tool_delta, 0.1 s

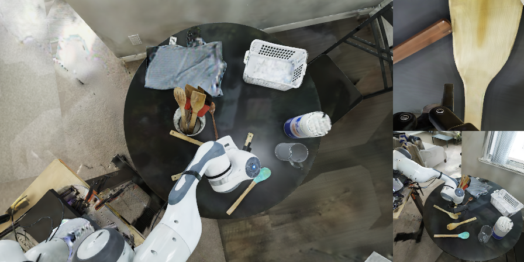R 75 942 -23, -31 94 12, -37 0 -93, 69. Camera 1005, 0 100 8, 100 0 0

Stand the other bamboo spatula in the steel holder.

R502499508500500500501
